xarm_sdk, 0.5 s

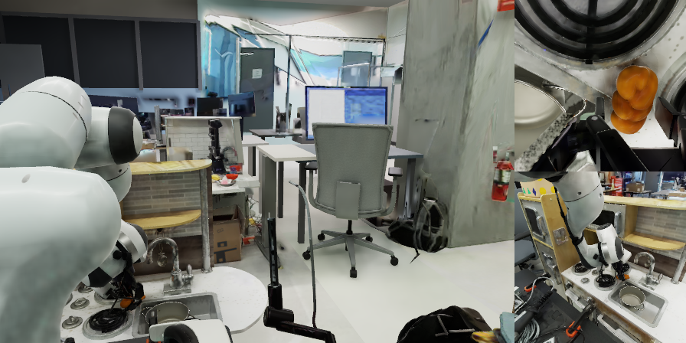R 706 -21 85, 30 -15 -94, 74 66 13, 53. Camera -366 -193 719, 95 -21 -22, -21 -98 0
arm.set_servo_cartesian([705.6, -21.3, 85.5, 171.9, 17.8, 129.0])
arm.set_gripper_position(510)

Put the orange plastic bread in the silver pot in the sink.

arm.set_servo_cartesian([707.1, -20.5, 83.4, 171.9, 16.8, 129.9])
arm.set_gripper_position(123)
